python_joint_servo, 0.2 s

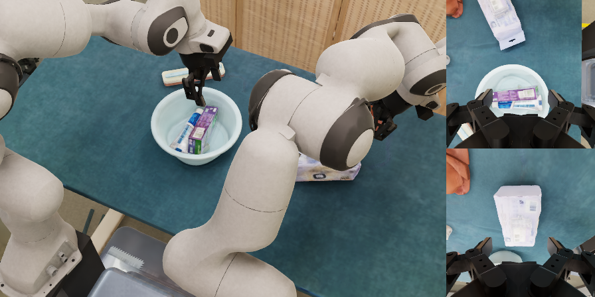R joints -4 30 -19 -95 29 97 -13, 571 -367 190, -21 45 -87, -91 -42 0, 85. L joints -4 -10 -20 -135 -22 130 35, 442 3 276, 1 -26 -97, -100 -1 0, 85. Camera -314 -382 1256, 51 24 -82, 42 -91 0
right.servo_j([-0.062, 0.515, -0.339, -1.654, 0.509, 1.699, -0.229])
right.gripper.move(0.085)
left.servo_j([-0.063, -0.174, -0.353, -2.351, -0.390, 2.261, 0.605])
left.gripper.move(0.085)

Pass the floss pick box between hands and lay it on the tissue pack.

finish()
